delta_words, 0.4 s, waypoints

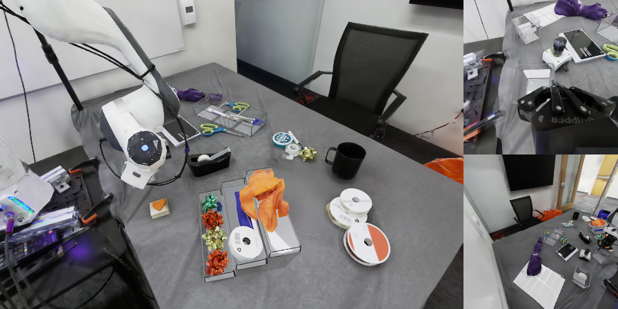R -304 535 581, -33 70 64, 91 6 40, 3. Camera 603, -3 67 75, 100 5 0

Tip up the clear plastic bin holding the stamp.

R right 1 tipnear 1 open 25
